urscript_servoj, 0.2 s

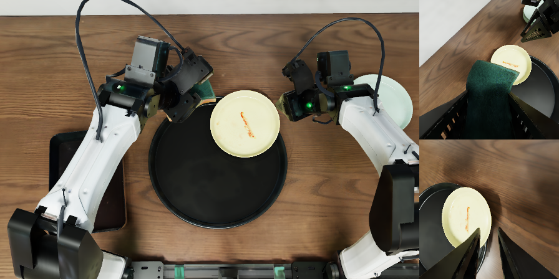R joints 5 103 69 -30 -22 -13, 410 -145 100, 36 40 -84, 47 -86 -21, 29. L joints -17 92 78 -41 18 30, 384 85 205, 43 -44 -79, -77 -64 -7, 53. Camera 29 38 894, 34 1 -94, 0 -100 -1
servoj([0.0941, 1.7958, 1.2099, -0.5272, -0.3756, -0.2302]) # right
rq_move(174) # right
servoj([-0.2925, 1.6052, 1.3612, -0.7231, 0.3110, 0.5220]) # left
rq_move(109) # left

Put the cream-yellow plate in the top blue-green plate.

servoj([0.1103, 1.7771, 1.2031, -0.5216, -0.3408, -0.1976]) # right
rq_move(173) # right
rq_move(218) # left
